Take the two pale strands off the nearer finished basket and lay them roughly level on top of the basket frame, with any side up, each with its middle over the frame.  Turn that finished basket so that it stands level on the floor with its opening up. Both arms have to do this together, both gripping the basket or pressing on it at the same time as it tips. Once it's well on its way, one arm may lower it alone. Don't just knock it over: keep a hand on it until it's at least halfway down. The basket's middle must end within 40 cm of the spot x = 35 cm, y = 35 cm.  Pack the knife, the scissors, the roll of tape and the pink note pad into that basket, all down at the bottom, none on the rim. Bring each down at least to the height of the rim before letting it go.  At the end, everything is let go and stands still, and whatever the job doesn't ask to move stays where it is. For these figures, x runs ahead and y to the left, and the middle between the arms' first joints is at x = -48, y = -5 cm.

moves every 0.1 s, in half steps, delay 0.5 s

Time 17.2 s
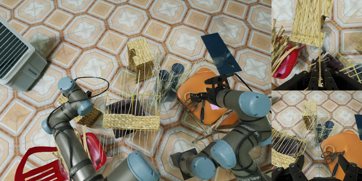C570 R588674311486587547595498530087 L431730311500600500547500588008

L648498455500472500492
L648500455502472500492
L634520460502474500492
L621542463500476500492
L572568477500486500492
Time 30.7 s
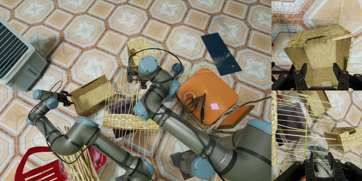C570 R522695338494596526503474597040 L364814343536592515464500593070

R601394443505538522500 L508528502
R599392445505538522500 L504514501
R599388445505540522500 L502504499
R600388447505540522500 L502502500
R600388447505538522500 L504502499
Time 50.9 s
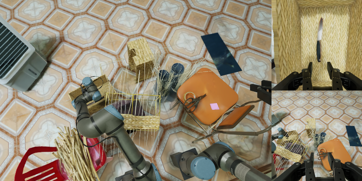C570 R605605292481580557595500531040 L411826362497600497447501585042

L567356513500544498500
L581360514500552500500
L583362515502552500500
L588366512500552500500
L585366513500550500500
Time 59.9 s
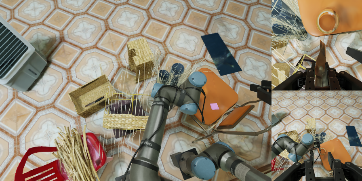C570 R605605292481580557595500531040 L568726320497600501550503414028

L361500570501504502490
L361502574501504502490
L361502574501506502490
L361502574501506502490
L362504572501506502490
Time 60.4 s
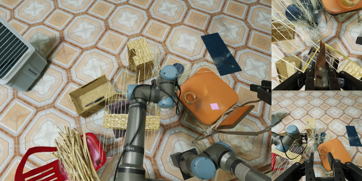C570 R605605292481580557595500531040 L537724329495600502547505412028

L362504572501506502490
L364504573501506502490
L362512570500506502490
L361520568500506502490
L362540558500506502490
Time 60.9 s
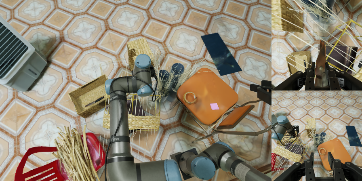C570 R605605292481580557595500531040 L503723347493600504543507410028

L363552550501506504490
L369576537501506504490
L375588528501506502490
L387608515501506502490
L396618504
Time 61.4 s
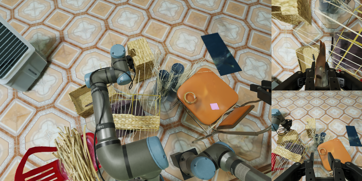C570 R605605292481580557595500531040 L471726363491599505538508408028

L404628496500504502490
L405628492500506502490
L407632493501506502490
L407630493501506502490
L409630493501504502490
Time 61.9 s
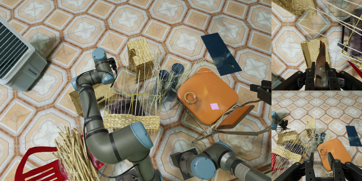C570 R605605292481580557595500531040 L446743368489599507534511407028

L409630491500506502490
L417638493500506502490
L425640495500506502490
L443646498
L455650499
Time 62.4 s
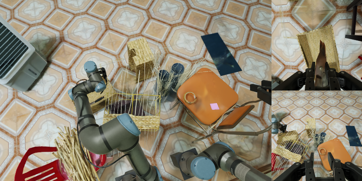C570 R605605292481580557595500531040 L424771367487599509530512405028

L473658501
L485660502
L493660504
L493660502
L493654502
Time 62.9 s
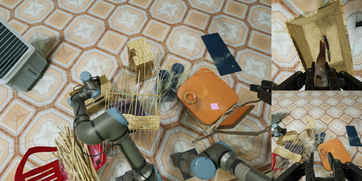C570 R605605292481580557595500531040 L407802366486598510526513404028

L495648503
L495618503
L496596501
L496566501
L495558503
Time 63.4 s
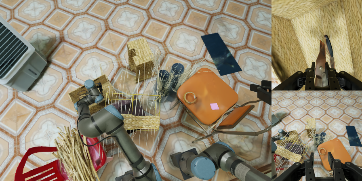C570 R605605292481580557595500531040 L403841367486599509526513404028

L498534501
L500518498
L503506497
L500504498
hold
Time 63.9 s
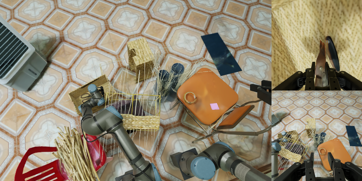C570 R605605292481580557595500531040 L402860368486598510526513404028

hold
L502504499
L502504499
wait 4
L500500500500500500514
L500500500500500500512
L500482498500500500512
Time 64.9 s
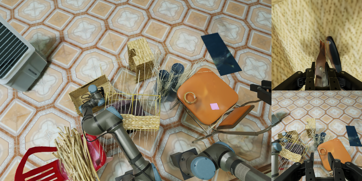C570 R605605292481580557595500531040 L402863368486599509526513404028

L502462499500500500507
L502418499
L502386500
L507358498
L507346498
L507338496
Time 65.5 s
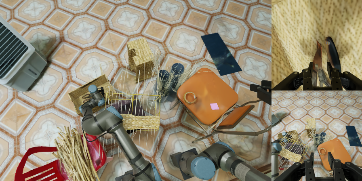C570 R605605292481580557595500531040 L402861367486599509526512404040

L505336495
L513338497
L517338498
L533342500502496500500
L545346501502490499500
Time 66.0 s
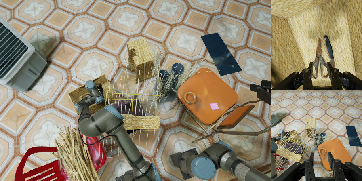C570 R605605292481580557595500531040 L403835367486599509526513404040

L567354503500484498500
L578360503500480498500
L587364506500478498500
L589368506500476498500
L591370507500478498500
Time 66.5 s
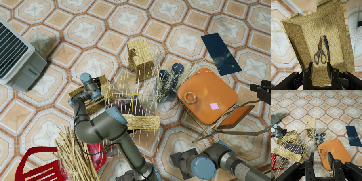C570 R605605292481580557595500531040 L409797366486599510528513405040

L593368507500478498500
L593368507502478499500
L593368507500476498500
L599374500502476499500
L605380494501476496500
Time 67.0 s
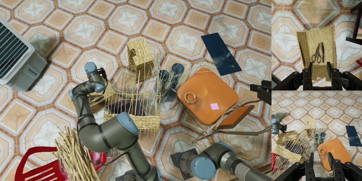C570 R605605292481580557595500531040 L427770367487599507543512410040

L619396479503476497500
L625408472501476496500
L635432456500474498500
L637448448500474498500
L640470437500476498500
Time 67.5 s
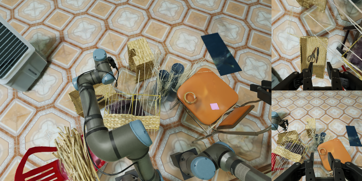C570 R605605292481580557595500531040 L449742368488599505559511420040

L639480432500478498500
L639492426500478498500
L639494426500478498500
L637496425503478497500
L638496428501478496500
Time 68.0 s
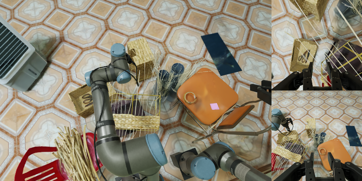C570 R605605292481580557595500531040 L478726360489599503574510433040

L639494426501476496500
L639494426500476498500
L639496426500478498500
L638498428500478498500
L641498433501478496500
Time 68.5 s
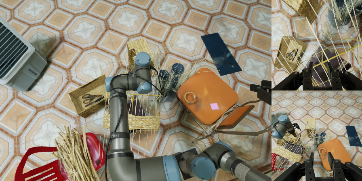C570 R605605292481580557595500531040 L510725343491600502585509447040

L642498435501476496500
L645500442501478496500
L647500449500478498500
L651504460500478498500
L651506466500476498500
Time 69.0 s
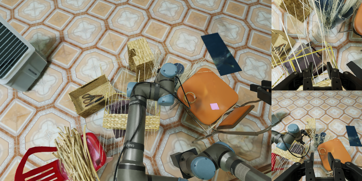C570 R605605292481580557595500531040 L545725325493600501594507465040

L653508473500476498500
L654508479500476498500
L656510488501478496500
L655512492501478496500
L656512496501478496500
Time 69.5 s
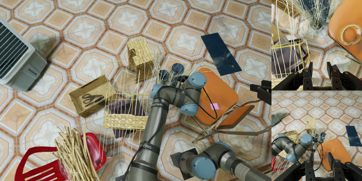C570 R605605292481580557595500531040 L576725315495600500598505481040

L655512498500478498500
L653520498500478498500
L651528497499476498500
L633546497499478498500
L616558499500480498500
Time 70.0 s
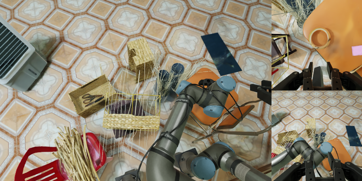C570 R605605292481580557595500531040 L615728311497600500600503501040

L577558499500486498500
L554544499500490498500
L523522500
L511508499
hold
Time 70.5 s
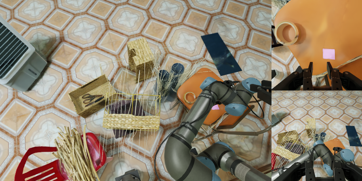C570 R605605292481580557595500531040 L645734311499600500599501517040

hold
L499512506500500500540
L497526512500500500540
L496552516500500500539
L495566513500500500527
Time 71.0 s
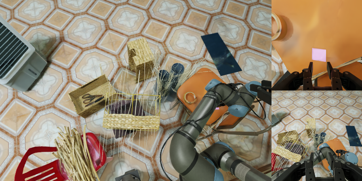C570 R605605292481580557595500531040 L654742311500600500597500523040

L496560507500500500516
L498544501
L500532500
L498530500
L500520500
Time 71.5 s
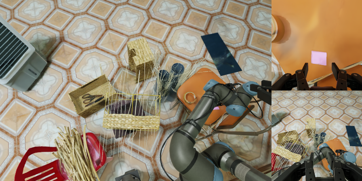C570 R605605292481580557595500531040 L653749313500600500597500523076

L498510500
hold
hold
hold
hold
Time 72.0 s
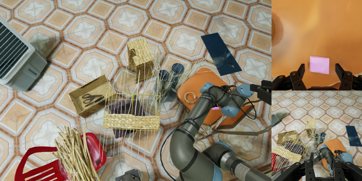C570 R605605292481580557595500531040 L653756313500600500597500523080

L500498500500500500460
L500498500500500500460
L500498500500500500460
L500498500500500500460
L500496500500500500460
L500496500500500500460
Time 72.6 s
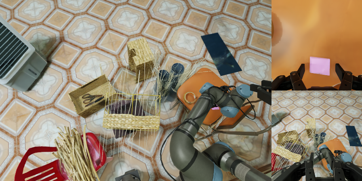C570 R605605292481580557595500531040 L653757313500600500597500523080

L500482500500500500460
L500466500
L496436501
L494418500
L473410499
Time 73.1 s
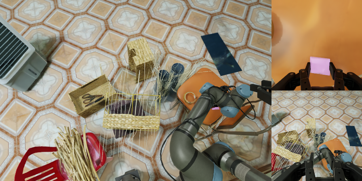C570 R605605292481580557595500531040 L653757313500600500597500523052

L457416497
L453436496
L464456497
L482480498
L490492499
